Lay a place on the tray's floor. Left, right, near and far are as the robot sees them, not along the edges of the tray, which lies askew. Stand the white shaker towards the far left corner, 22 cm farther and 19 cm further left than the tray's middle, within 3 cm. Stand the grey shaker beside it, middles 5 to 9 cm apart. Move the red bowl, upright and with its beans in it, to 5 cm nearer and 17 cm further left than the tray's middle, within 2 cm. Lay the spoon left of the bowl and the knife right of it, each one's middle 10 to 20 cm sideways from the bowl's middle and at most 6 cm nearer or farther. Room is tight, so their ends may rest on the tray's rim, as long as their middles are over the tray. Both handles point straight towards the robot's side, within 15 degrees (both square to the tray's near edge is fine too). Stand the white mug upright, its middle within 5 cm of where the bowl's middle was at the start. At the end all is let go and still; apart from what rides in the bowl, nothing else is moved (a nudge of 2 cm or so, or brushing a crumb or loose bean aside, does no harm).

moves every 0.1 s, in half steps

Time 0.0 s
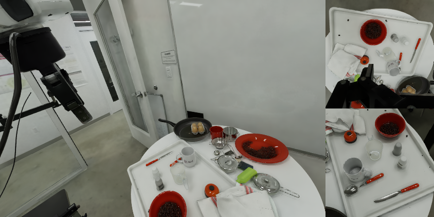C523 R449524318504597523441483579088e338458250

R502522510
R505544521
R509584541500498498500
R512618561498496498500
R511642575496492499500
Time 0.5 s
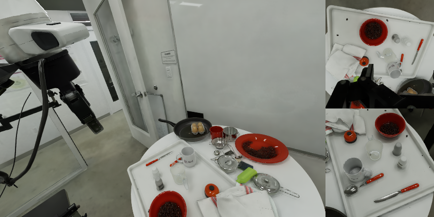C523 R450536322504597522440485579088e342456252

R510654584496490499500
R513656585496488499493
R514654583494486499493
R516654582494484499492
R518654582493482497500
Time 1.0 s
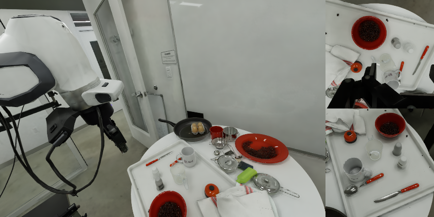C523 R451564336504598518435489575079e359451265

R520656582491482498494
R522658581491480498500
R524658581489480498493
R529658584489480496500
R531658585489480496495
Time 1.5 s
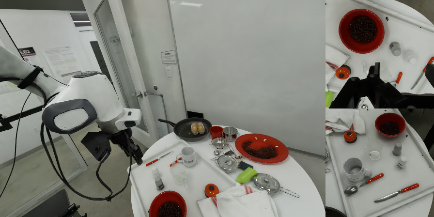C523 R452592349504599513427494568070e380452290

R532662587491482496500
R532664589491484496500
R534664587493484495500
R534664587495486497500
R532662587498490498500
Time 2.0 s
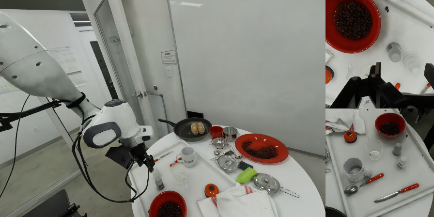C523 R455620363505600507420499561068e396466315

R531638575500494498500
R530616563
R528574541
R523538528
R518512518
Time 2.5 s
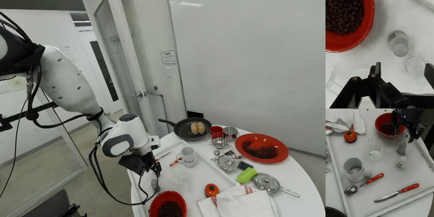C523 R457638370505600505419501559068e405481327

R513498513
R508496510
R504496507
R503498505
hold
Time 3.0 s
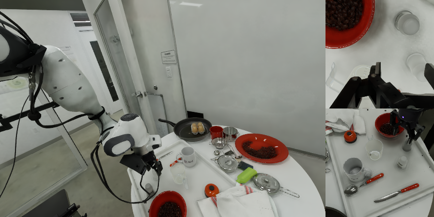C523 R458638372505600507419500559068e406482327

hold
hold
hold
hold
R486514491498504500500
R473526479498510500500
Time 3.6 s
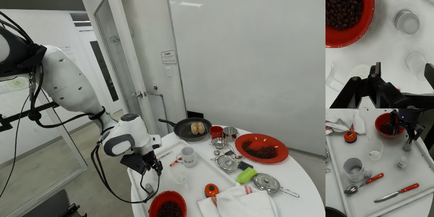C523 R458638372505600507420500560068e406482328

R451546466498528500500
R434560453498546500500
R434560451498544500500
R439556456498536498500
R461554472498524498500
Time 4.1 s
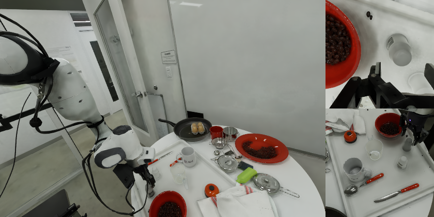C523 R448648365506600506433500574068e407487331

R480556484500516498500
R495560495500510500500
R504566499500508500500
R509552504500508500500
R508536507
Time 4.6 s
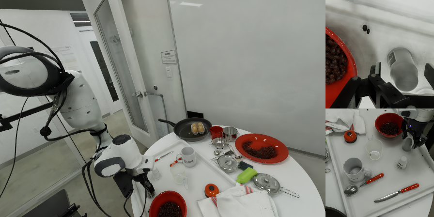C523 R447657363506600505435500576068e411494333

R504518507
R502508508
R502502508
R501502506
R500502502500502500460
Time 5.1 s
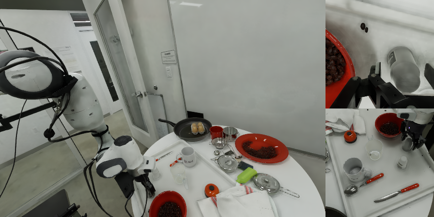C523 R447659364507600505437500578066e411496334

R498504500500502500460
R498504500500500500460
R498502500500498500460
R500502500500498500460
R500502500500498500460
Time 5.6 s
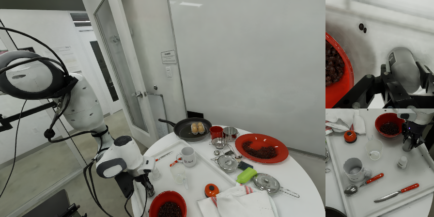C523 R447659364507600505437500578041e411496334

R502482498500500500460
R502462498500500500460
R502442498
R499422496
R494430491
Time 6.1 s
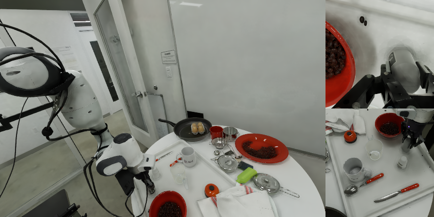C523 R449656365508599507437500578041e411494333

R487444487
R482462485
R482474484495498503490
R487480489
R493486495
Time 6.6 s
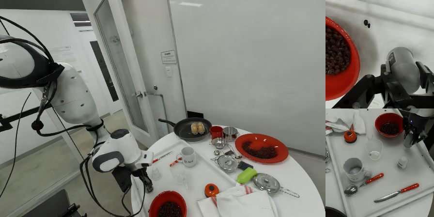C523 R447650364507600505437500578041e407488332

R498492500
hold
R504502501
R504504501
R502504502
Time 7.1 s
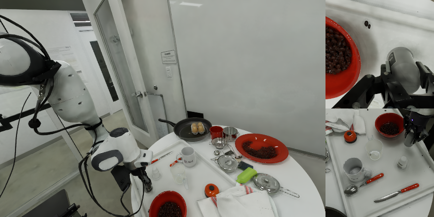C523 R447649364507600505437501578041e406487331

R502504502
R502504502
R502504502
R502504502
R502504502
R502504502
R502504502
R502504502
R502504502
R502504502
R503504503
R503504503
R501502504
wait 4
R503476505
R507452511
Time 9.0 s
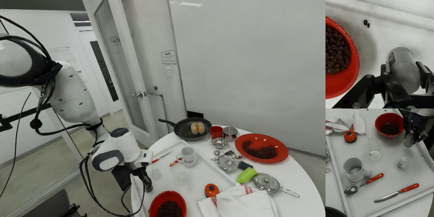C523 R448649364507600505437500578041e406487332

R524428544500502500490
R536406572
R551406610500504502490
R559418634500506500490
R565444645498508500490
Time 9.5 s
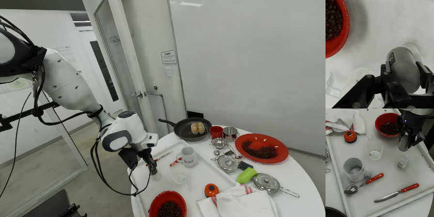C523 R456635381507600507437499578041e400483333

R571466646496510501490
R578494649496510499490
R585516651496510499490
R586544647495508497490
R584564645495508497490
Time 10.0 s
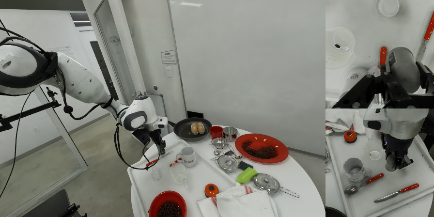C523 R468631405505600507441497580041e399492340

R571594626495506497490
R561616609495506497490
R546626578495504497490
R535626554
R522602536
